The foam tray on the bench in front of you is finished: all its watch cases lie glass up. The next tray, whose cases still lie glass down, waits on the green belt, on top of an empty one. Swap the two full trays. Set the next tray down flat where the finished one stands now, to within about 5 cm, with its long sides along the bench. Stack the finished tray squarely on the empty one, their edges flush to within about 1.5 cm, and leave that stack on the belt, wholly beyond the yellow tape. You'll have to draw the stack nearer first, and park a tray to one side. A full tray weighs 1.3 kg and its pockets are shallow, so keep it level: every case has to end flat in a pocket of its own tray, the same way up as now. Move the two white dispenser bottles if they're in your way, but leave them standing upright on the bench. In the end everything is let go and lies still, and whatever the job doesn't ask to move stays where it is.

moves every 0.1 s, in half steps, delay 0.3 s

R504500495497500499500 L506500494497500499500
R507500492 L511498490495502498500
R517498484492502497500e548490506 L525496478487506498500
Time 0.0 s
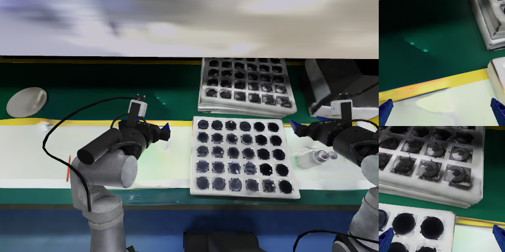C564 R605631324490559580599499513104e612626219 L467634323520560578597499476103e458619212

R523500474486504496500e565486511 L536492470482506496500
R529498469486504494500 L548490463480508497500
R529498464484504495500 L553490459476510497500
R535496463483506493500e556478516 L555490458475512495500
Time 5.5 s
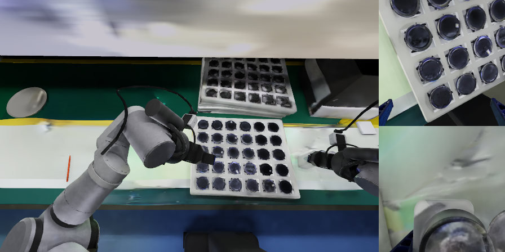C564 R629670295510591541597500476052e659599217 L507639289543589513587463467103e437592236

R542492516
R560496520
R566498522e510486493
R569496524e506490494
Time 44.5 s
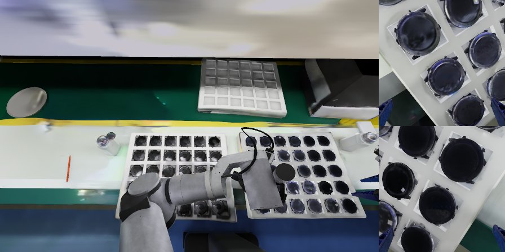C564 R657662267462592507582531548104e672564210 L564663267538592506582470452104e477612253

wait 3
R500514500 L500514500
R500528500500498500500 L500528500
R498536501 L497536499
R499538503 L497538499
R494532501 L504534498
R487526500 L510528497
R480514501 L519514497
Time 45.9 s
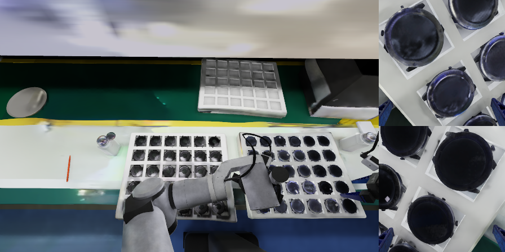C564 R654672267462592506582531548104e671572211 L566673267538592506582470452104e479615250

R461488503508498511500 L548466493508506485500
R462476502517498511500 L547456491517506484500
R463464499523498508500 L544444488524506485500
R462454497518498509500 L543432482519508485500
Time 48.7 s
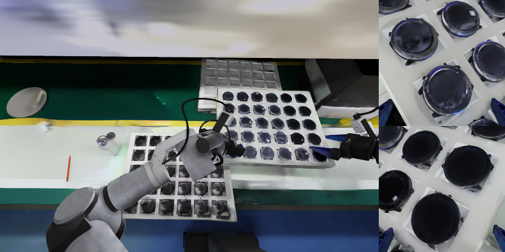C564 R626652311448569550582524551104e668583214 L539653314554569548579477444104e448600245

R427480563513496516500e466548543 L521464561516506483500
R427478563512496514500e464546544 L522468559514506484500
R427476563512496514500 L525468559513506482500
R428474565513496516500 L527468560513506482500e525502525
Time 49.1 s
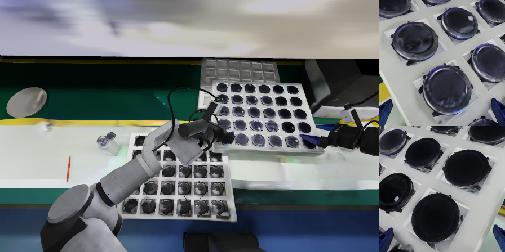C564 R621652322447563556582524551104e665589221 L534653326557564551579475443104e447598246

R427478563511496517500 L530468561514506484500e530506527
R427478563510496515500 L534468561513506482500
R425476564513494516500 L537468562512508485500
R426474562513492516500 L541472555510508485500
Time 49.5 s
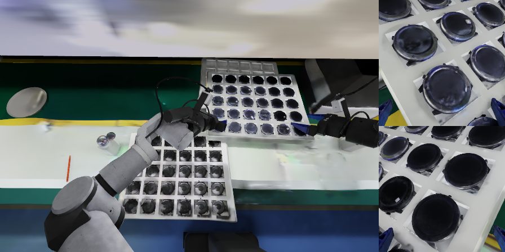C564 R615652337445556562583524551104e657598230 L528654341561557556577475441104e449596250

R426474557510494515500 L548470552509508484500
R429474545509492513500 L553476535506508486500
R431480532507490512500 L556480520504510486500
R434490517504490512500 L562486501502512487500
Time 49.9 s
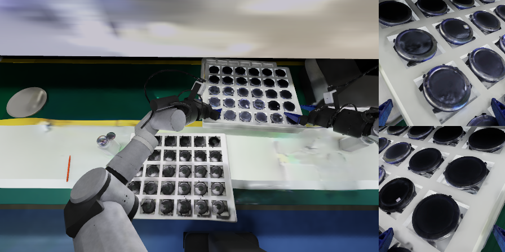C564 R612653350444549567583524551104e650602239 L525653355563549560576476439104e456598255

R436492507503490510500 L563490491501512488500
R439496500503490510500 L568492487502512490500
R439494500503488510500e468516512 L569494484502512490500
R442488501498490510500 L564488484495512491500
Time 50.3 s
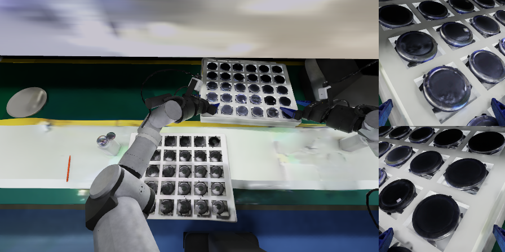C564 R610655355444546569583525550104e645603244 L523655361564546562576475439104e463601258

R445482502493490508500 L560482484491512491500
R463478504488492507500 L544478493486510496500
R481480503483494502500 L525480496481506499500
R496482505482496500500 L512482498483504502500
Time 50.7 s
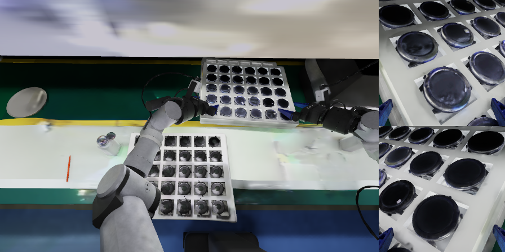C564 R610658356444546569583526550104e642605245 L523659362564546562576474440104e466602258

R506486506484498499500 L497488504484502504500
R514490504491500500500 L488492502489502501500e509488513
R522494502497500499500 L480492504e504498503
R517494489497510499500 L484494491499490498500
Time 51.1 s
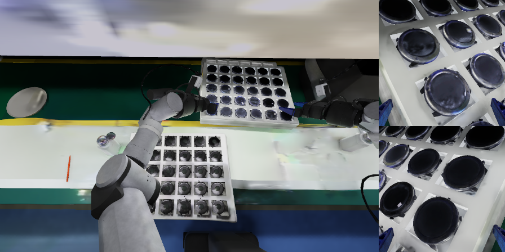C564 R611657356444554562582533546104e643600250 L524658362564554555576468444104e466597263

R507484483501520502500 L493490479498480496500
R492478468503524501500 L506482468501480497500
R493488474500514500500 L510484472502486499500
R488480473503514501500 L509484470502488499500
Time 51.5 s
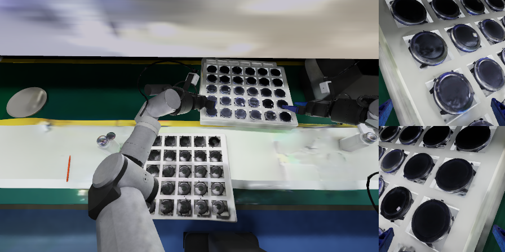C564 R613655355446556563584536540104e645598249 L520655362561556556579464450104e464596263

R496488484501514502500 L508486476501488497500
R489486474503514501500e513510459 L506482469501482497500
R496478471502528504500e509518448 L505478466500472496500
R488478473502520504500 L503478471501480497500
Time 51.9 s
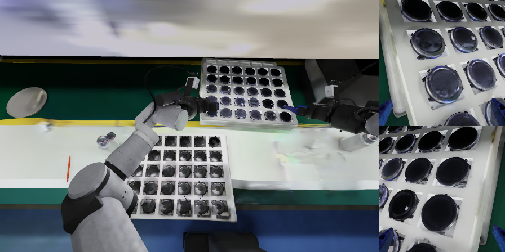C564 R613652351455556570589538527104e652600239 L521653358554556563584463461104e455595257

R488484486501508502500 L508484480501490497500
R495492496 L501492493
L504498495
hold
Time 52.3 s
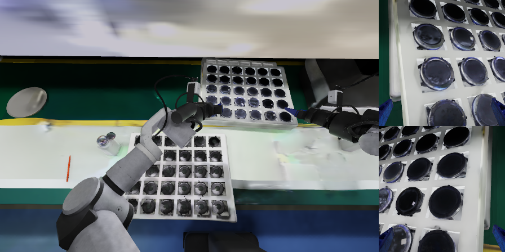C564 R612649346465555576591538514104e654602230 L521650352545555570588462473104e452599250

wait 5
R498514505503506501500 L500514504502496499500
R498528510504510500500 L503528510504490498500
R495540507503512501500 L503542510504488498500
R497542506503512501500 L501542511504488498500
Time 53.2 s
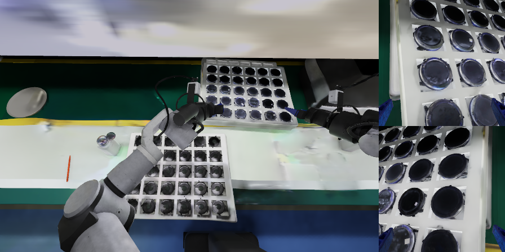C564 R612648346467554577591538513104e653603230 L521649352543554572589462475104e453602249

R490538503501506502500 L506538506501492497500
R488534502 L512532501
R483520502 L513518500
R479506502502500499500 L518508500
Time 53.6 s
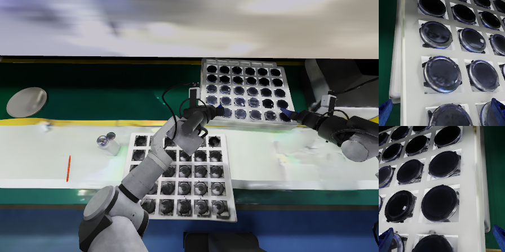C564 R611655348473552581592539506104e647609228 L523656354539551577590461481104e459608246

R469492505504498503500 L530494498501502497500
R463484506504496507500 L546484496503506492500
R460478505504496507500 L549478494503506492500
R458472506505496509500 L552472495503506489500
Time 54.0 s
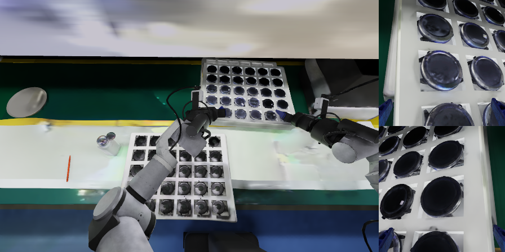C564 R609659348474552581592538506104e644612229 L524659354537551577591462482104e462611246

R458472515505494509500 L552470504503508489500
R460470523505494509500 L551468511503508489500
R459470542504494507500 L551468532504508491500
R458474554506494506500 L551472545505508493500
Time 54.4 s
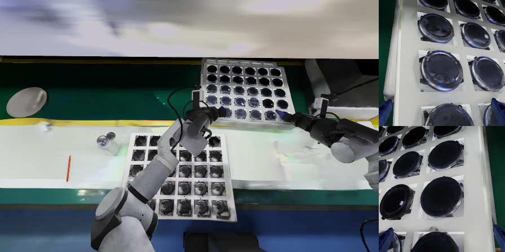C564 R609659348474552582592538505104e643612229 L525659354536552577591462483104e463611246

R458476563506494506500e472494558 L551474554505508493500
R458480565504496507500 L552478556504506491500
R457478568505496509500 L551478559504506491500
R457476568504494507500 L553478558503508494500
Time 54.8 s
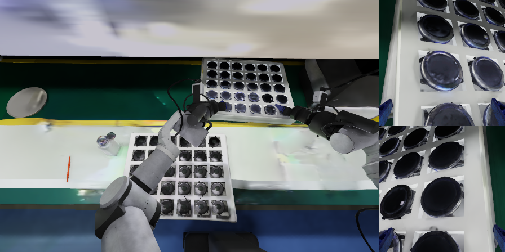C564 R609658356474552581592538505104e642610236 L525658362537552577591462482104e466607253

R454478558504494507500 L551480550503508494500
R455478551504496507500 L551480541503506494500
R453484531504496507500 L551484523502506495500
R452484521504494507500 L552486509503506494500
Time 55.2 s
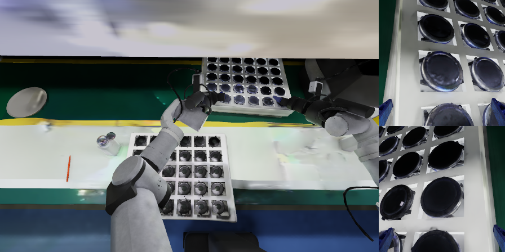C564 R610658368475552581592538504104e637607247 L526658374537552576591462482104e473601263

R464484512503494505500 L540486504503506494500
R475486509505496504500 L528488501503504496500
R489488506504498503500 L511490503504502498500
R507490505503500501500 L497490504504500498500
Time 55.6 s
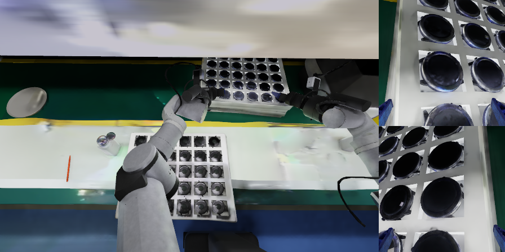C564 R610659372475552581592538504104e634605252 L526659379537553577591462482104e478597268

R514488501 L489490501
R520488499 L484488499502502499500
R516480475496494497500 L483478477496506502500
R510472454492488497500 L484472457493510504500
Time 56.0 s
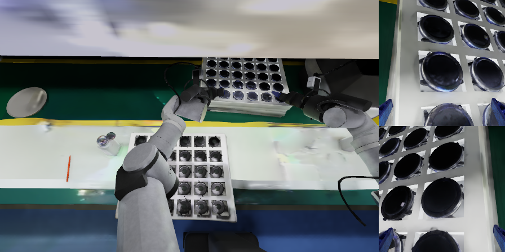C564 R609658373474552582592539505104e634605253 L525659380538552577591462482104e478597268

R505460445494486497500 L492464446493514504500
R503462442492486497500 L493462440492516502500
R502462440492486497500 L493460440492516502500e442490472
R503460442492486497500 L491462439492514502500e449488473
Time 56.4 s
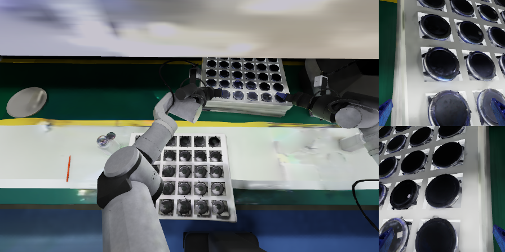C564 R612653367470554578592539509104e641603248 L522654374541554573590462478104e468595265

R502460440492486497500e534484471 L492460441492514502500
R502460440492486497500e530484471 L487462441493514504500
R503472458495490498500 L492472459495510503500
R505482475496494497500 L495484473496508502500
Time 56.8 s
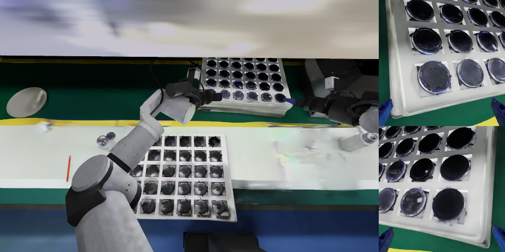C564 R612646354463560571591538515104e651599242 L521646361548560564588462471104e456592260

R502492487 L498492488
R504496498 L496496497
hold
hold
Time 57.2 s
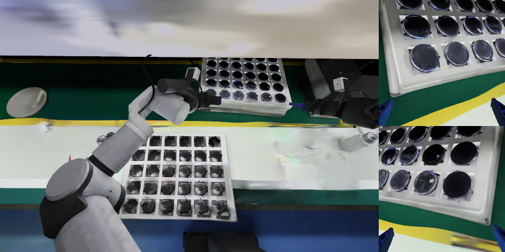C564 R612641346459563566590538520104e655596238 L519641354551563559586462466104e450588258

hold
hold
hold
hold
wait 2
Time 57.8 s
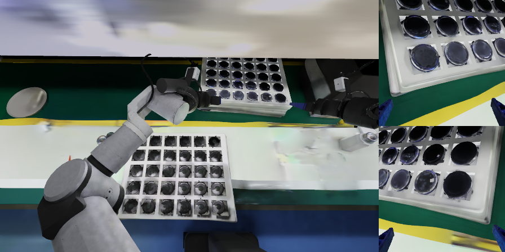C564 R612640346459563566590538520104e655596238 L519641353551563559586462466104e449587257

R494500494 L495500496
R490500489500498500500 L490500489
R477500478497496499500 L479500477496500502500
R468500469495496498500 L472500468494502501500
R458500459492494497500 L462498459492502502500
R451502451492494497500 L454500452493502504500
R449502450492494497500 L455500449493504504500
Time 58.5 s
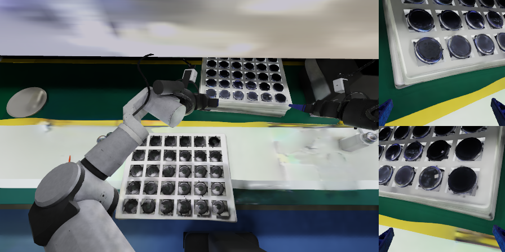C564 R609640343459564565590538520104e655596237 L516641350551564557586462466104e446586255

R449502450492492497500 L457502448493504504500
R451500451492494497500 L455498449493502504500
R451502451492494497500 L455500449492504502500
R449502450492492497500 L455500449492504502500
